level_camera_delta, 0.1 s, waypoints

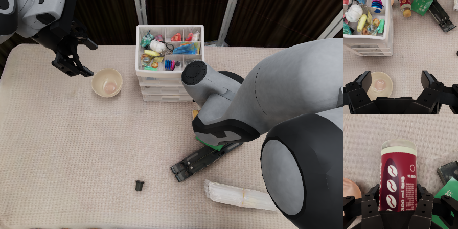R 168 811 329, 37 93 5, 13 1 -99, 48. L -218 524 362, 43 91 0, -1 1 -100, 74. Camera 839, -1 93 37, 100 1 0

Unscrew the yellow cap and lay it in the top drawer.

R499480500500500500461 L500501500500499501500
